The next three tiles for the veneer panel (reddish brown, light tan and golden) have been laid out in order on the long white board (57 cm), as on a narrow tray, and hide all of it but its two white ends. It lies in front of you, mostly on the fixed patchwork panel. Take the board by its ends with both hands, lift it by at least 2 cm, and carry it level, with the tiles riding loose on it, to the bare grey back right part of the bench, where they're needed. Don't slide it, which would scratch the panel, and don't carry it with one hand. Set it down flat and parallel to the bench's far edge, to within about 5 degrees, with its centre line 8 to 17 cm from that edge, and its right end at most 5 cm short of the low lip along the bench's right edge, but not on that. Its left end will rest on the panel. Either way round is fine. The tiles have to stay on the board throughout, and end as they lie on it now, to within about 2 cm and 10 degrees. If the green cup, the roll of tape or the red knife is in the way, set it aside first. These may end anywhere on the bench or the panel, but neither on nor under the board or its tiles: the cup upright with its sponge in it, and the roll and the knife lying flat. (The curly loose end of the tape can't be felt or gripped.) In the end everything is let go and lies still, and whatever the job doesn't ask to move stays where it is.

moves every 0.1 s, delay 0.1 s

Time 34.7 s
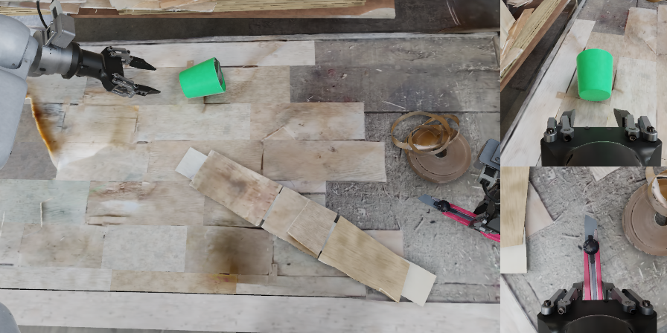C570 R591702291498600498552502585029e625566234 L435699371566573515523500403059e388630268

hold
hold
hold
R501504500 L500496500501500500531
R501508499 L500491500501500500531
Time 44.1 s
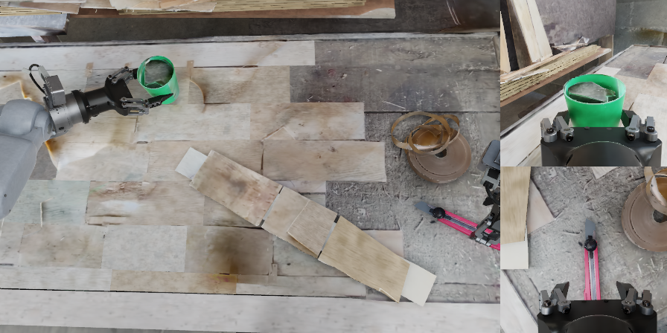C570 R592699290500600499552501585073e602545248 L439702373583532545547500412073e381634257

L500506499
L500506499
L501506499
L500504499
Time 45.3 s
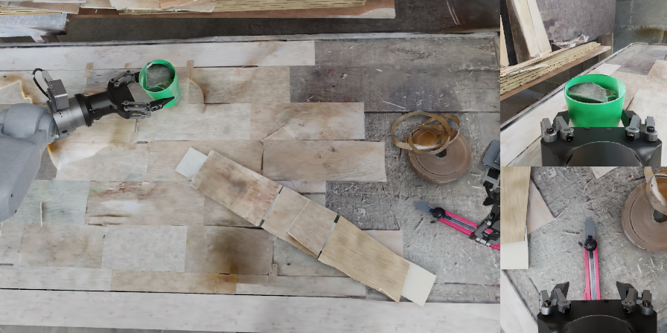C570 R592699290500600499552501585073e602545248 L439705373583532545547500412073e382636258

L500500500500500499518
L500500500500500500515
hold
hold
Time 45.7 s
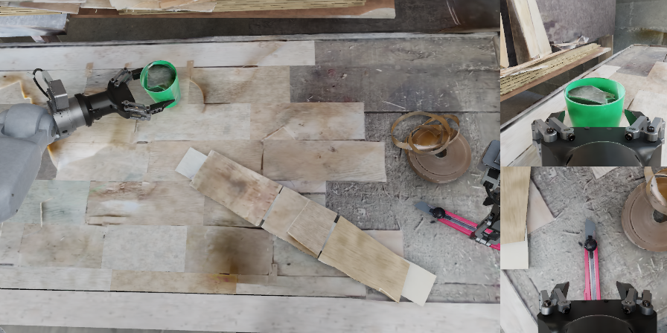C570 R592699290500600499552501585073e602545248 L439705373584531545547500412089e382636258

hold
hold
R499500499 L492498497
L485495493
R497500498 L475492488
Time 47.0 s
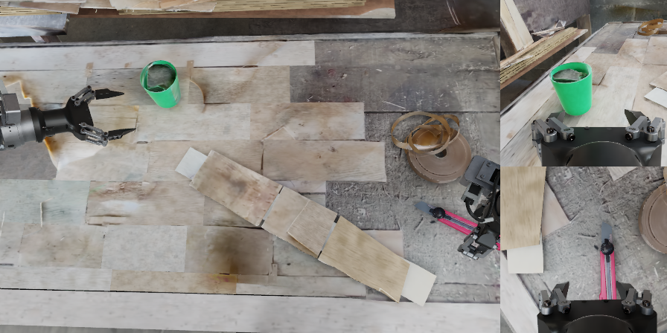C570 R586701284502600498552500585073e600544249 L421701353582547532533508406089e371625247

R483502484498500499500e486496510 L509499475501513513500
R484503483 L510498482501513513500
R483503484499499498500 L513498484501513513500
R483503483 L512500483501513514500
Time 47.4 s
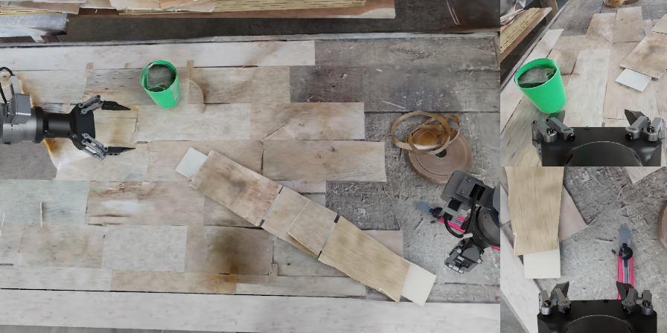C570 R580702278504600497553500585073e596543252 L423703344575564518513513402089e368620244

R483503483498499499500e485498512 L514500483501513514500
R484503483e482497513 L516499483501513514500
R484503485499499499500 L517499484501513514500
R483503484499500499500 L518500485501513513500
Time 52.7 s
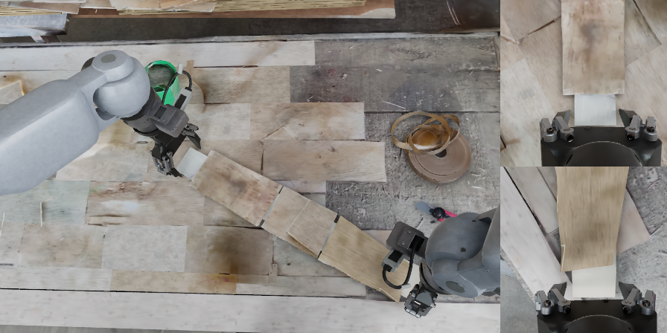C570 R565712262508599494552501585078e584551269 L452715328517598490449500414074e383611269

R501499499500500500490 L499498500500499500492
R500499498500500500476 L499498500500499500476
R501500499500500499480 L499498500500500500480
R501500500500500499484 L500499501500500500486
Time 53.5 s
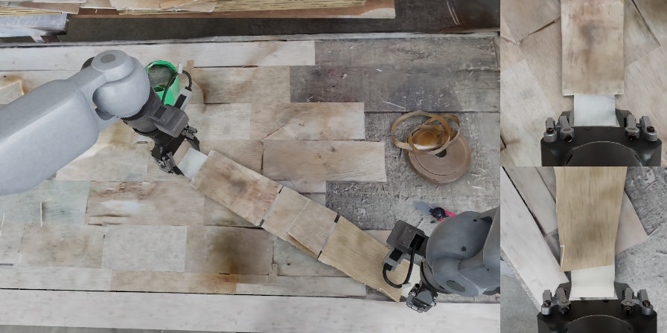C570 R565711262508599494552501585065e584550268 L452715328517598490449500414063e382611268

R501488500 L499487500
R501483499 L499482499
R501481499 L500479500e498486499
R501480498 L500479499e498485500
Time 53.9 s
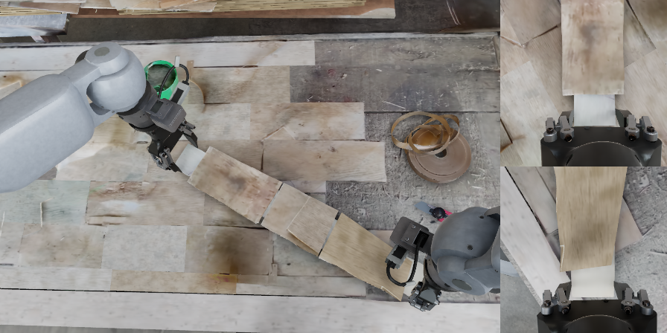C570 R565706263508600494552501586065e584546264 L451709328517598490449500414063e382609268

R500485498 L499485499
R500491498 L499491499
R500496497e493495498 L500497499
R500498498e493497500
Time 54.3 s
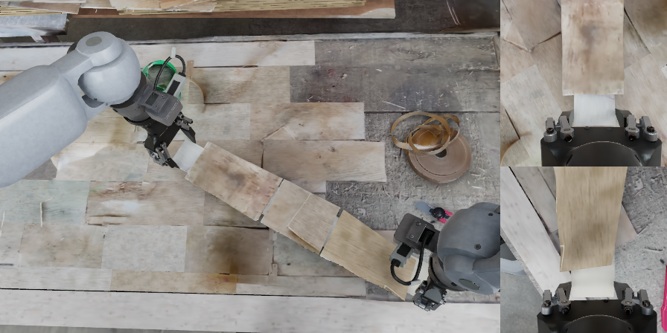C570 R565701263508600495552500586065e584541259 L452704328517598490449500414063e381605268

R500499498
R500499498
R500499498
R500499498
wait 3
R504499505500499499490 L501499502
R507497511500498499490 L502497505500498500490
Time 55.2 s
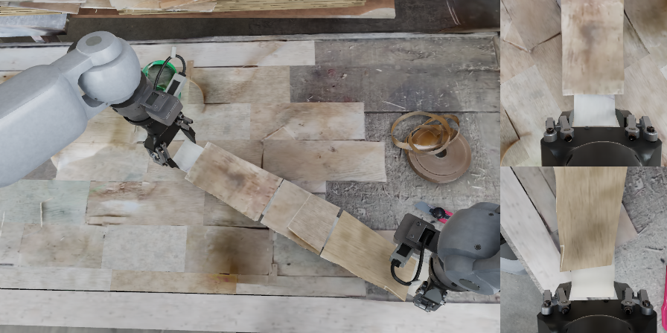C570 R565701263508599494552501586065e582540258 L452704328517598490449500414063e381605268

R513495522500497500490 L505494511500497500490
R517493530500496500490 L507492515500496500490
R517494530501496499490 L507492515501496500490
R517495530501496499490 L507493515501496500490e509490509
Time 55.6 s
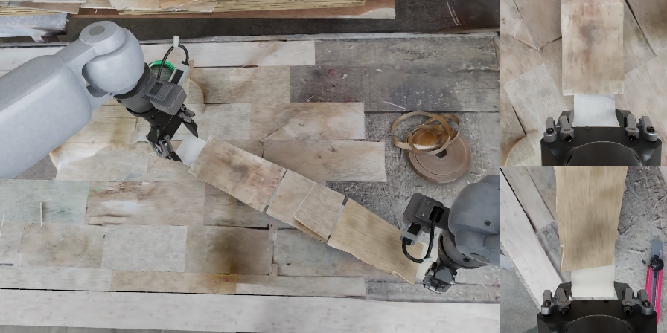C570 R570699271509599494548501588065e582538257 L453702332517598490453499412063e384605270

R518494531501496500490 L508493516501496500490e511489510
R519494535501496500490 L508493518501496500490
R512496525 L505496513501497500490
R512497525501497500490 L505497512501497500490
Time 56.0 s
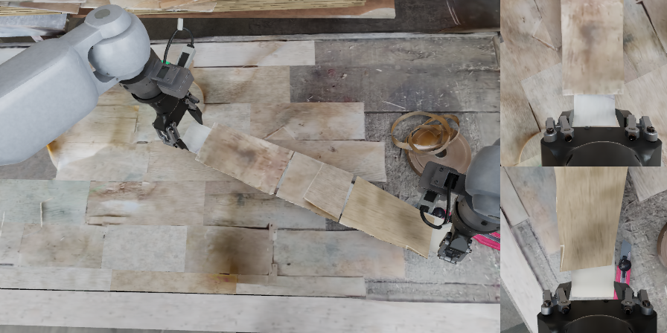C570 R576697283509599494543501590065e582538257 L456699337518598491458500409063e387602274

R515497529500496500490 L508496514500496500490
R518497535500496500490 L509495517500496500490
R513499525501497500490 L506497512501497500490
R513500525501497500490e508508504 L506498512501497500490e509492507
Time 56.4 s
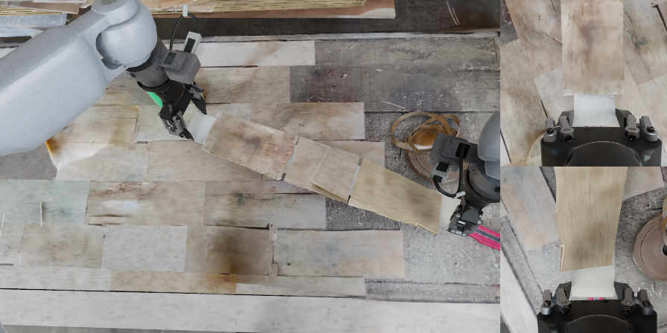C570 R581695293509599495539501592065e582539259 L459698342518598492462499407063e391602277

R515500529500496500490e510510506 L508498513500496500490e512491509
R517499535501496500490 L509497517501495500490
R512500526501497500490 L505499512501497500490
R512500525501497500490 L506500512500497500490
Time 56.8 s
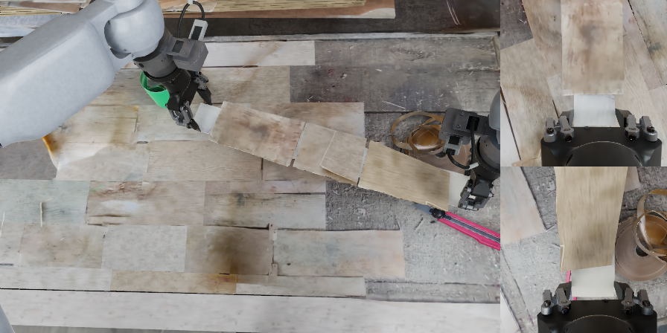C570 R586695304510599496534501594065e584543261 L462697347518598493467500406063e395600281

R514501530500496500490 L508500514500496500490
R517501535500495500490 L510500516500495500490
R512501525500497500490e507512508 L506501511500496500490
R512501525501497500490e508512507 L506501511501497500490
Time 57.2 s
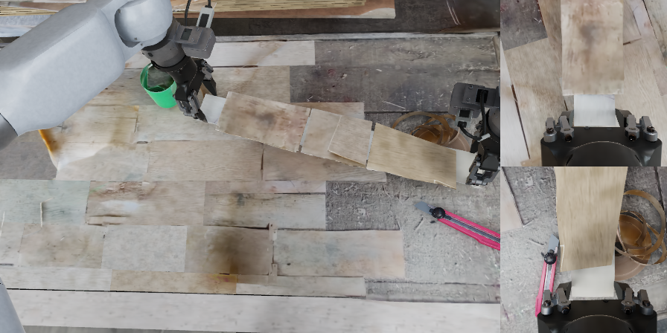C570 R591695315510599496529501596065e583547266 L465697352519598494471500404063e400600284

R513501530501496500490 L508501513500496500490e513495507
R517501535500496500490 L510500516500495500490e517495509
R511500526501497500490 L506499512501496500490
R511500527501497500490 L506500512501497500490
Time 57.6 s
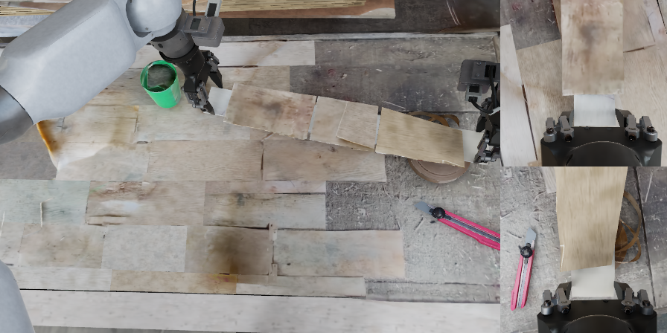C570 R596695326510599496525501597065e585552270 L468697356519598495476499403063e405600287

R513501530500496500490 L509500513500496500490
R517501535500495500490e506523513 L511501516500495500490
R512501525500497500490e507517508 L507501511500497500490
R510501525501497500490 L507500511501497500490
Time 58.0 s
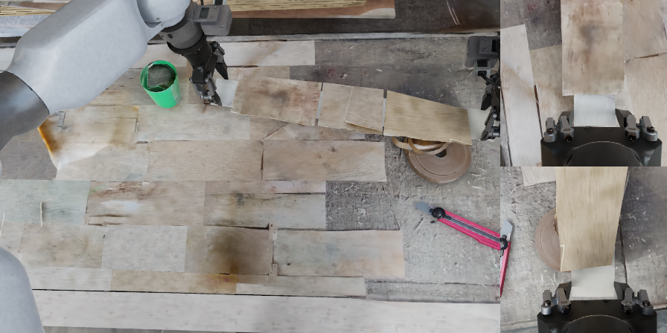C570 R601695338510599497520501598065e585559274 L472697361519598496481500402063e410600289

R513501530501496500490 L509501512500496500490
R517500535500496500490 L512501515500495500490
R511500526500497500490 L508501511500496500490
R510501526501497500490 L507501511501496500490
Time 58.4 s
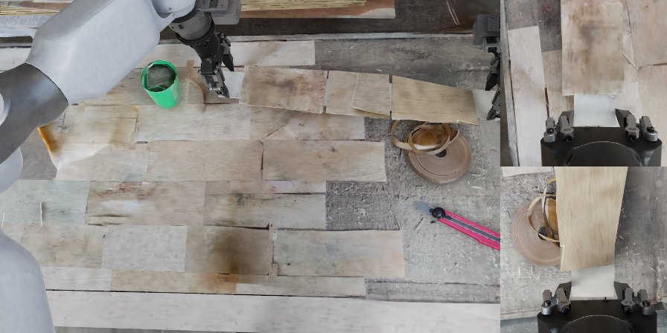C570 R605695349510599497515501599065e585567279 L475697366519598497486500401063e416601292

R513501531501496500490 L510501513500496500490e517498505
R516501535501495499490 L512501515500495500490e522499506
R510501527501497499490 L507500512501496500490
R509506526501497500490e501535510 L506506510501496500490
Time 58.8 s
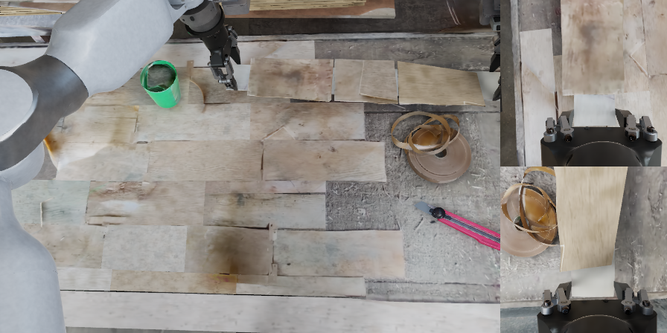C570 R610695360510599498510501599065e584578284 L479697370519598498491500400063e422601294

R511513529500496500490e499551512 L509513511500496500490
R511513523500497500490 L508512509500497500490
R506517513 L504517507
R503520508 L502521506
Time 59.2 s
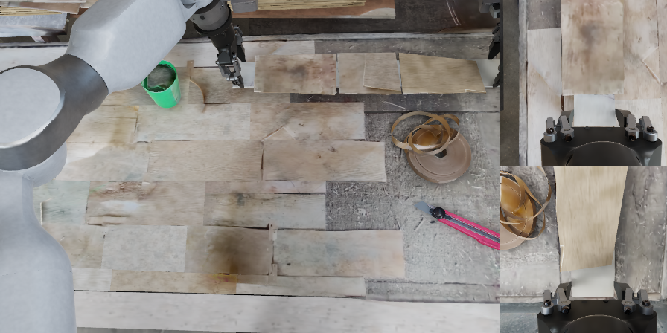C570 R612699369510599498506501600065e582594288 L481701374519598499495500400063e428604295

R503519502 L502519502
R501515501 L500516501
R500513501 L500514501
R500514500 L499514500
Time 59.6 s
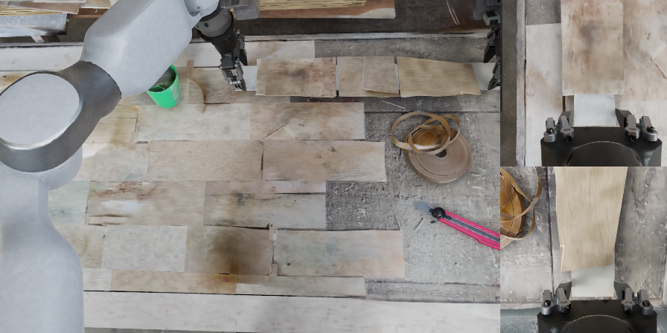C570 R613706370511599498506501600065e581602289 L482708375519598499495500400063e430608296

R500512500 L500512500
R500509501 L500510501
R501506501 L500507501
R500506500 L499506500
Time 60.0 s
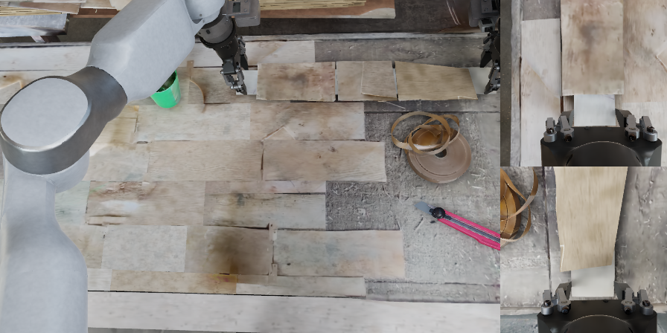C570 R613710370511599498506501600065e581606289 L482712375519598499495500400063e431611296

R500506500 L499506500
R500507500 L499507500
R500507500 L500508501
R500505500 L500506501
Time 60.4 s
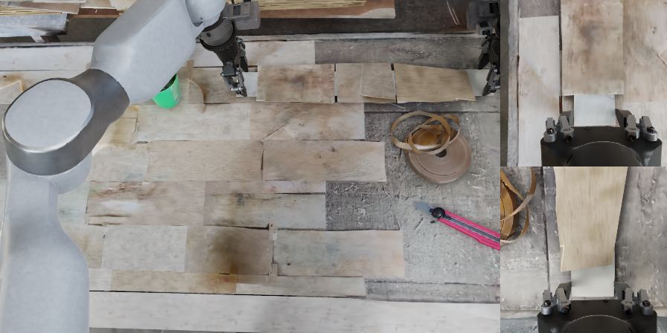C570 R613712370511599498506501600065e581608289 L482714375519598499495500400063e432612296

R500503500 L499503501
hold
hold
hold
R500500500500500501520 L500501500500500500522
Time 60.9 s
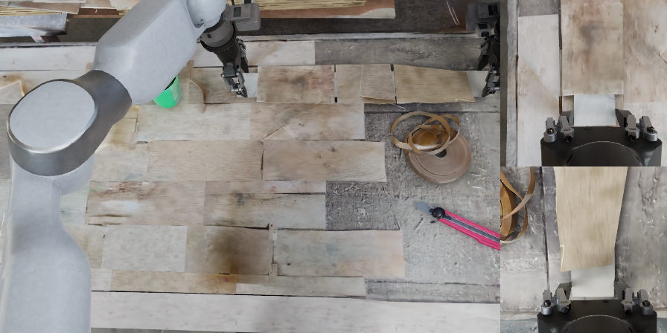C570 R613713370511599498506501600065e580609289 L482715375519598499495500400063e432612296

R500500500500500500520 L500501500500500500522
R501500499500500500516 L500500500500500500518
R501500499500500500505 L501500500500500500505
hold
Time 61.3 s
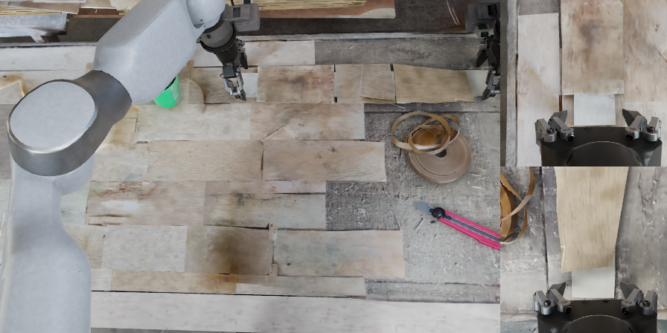C570 R613713370510599499505501600083e580609289 L482715375519598499496500400083e432612296

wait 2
R500494500 L499494500
R499489500 L498488500
R498474498 L495473498
R497464495 L494462496
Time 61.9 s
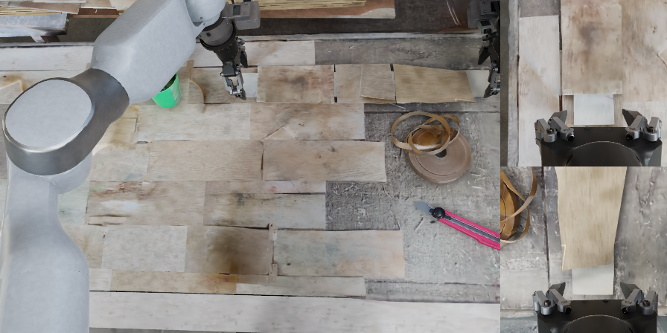C570 R613709370510599499505501600084e581604288 L481712375519598499496500400083e431610295

R497459489 L496458490
R497463483 L500459484
R498475484 L502470486
R498485489 L502480491
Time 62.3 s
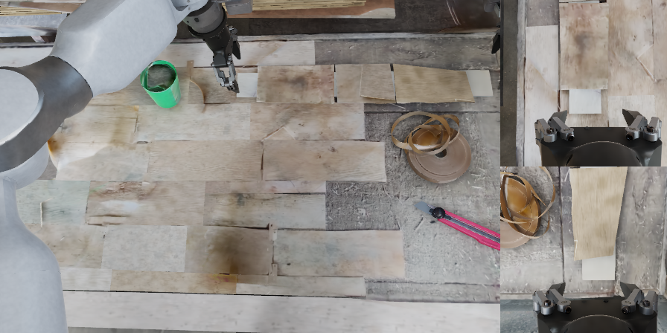C570 R612694366510599499506500600084e584585286 L479697371518598499496500400083e422602294

R498495494 L501491494
R500498498 L500496498
L501498499
L501498500
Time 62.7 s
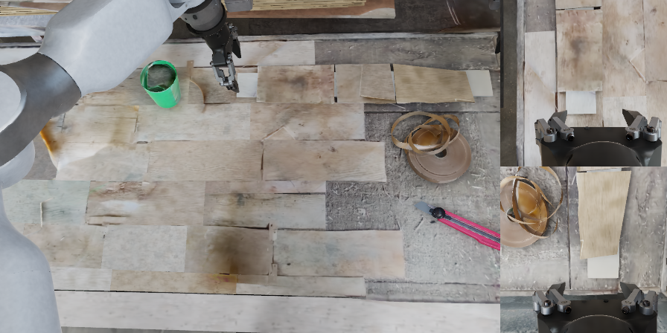C570 R612691364510599499505500600084e585580284 L480694369519598499496500400083e420599293

L501498500
hold
hold
hold
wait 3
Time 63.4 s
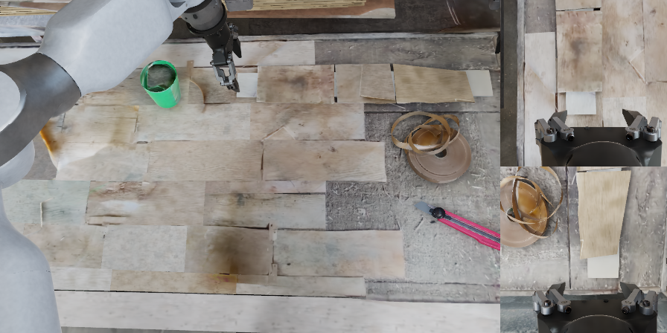C570 R612691364510599499505500600084e585580284 L480694369519598499496500400083e420599293

hold
hold
hold
hold
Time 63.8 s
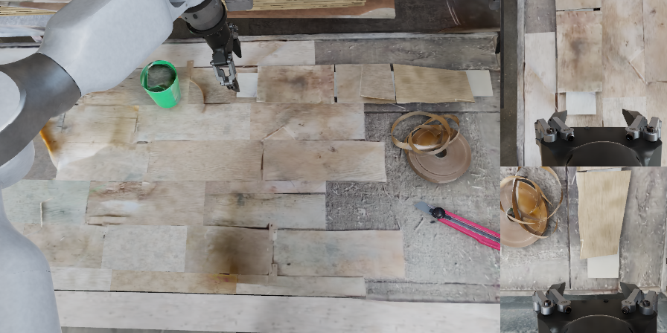C570 R612691364510599499506500600084e585580284 L480694369519598499496500400083e420599293

hold
hold
hold
hold
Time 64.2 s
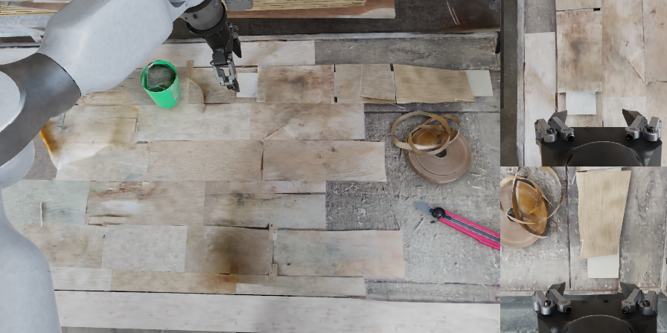C570 R612691364510599499506500600084e585580284 L480694369519598499496500400083e420599293

done
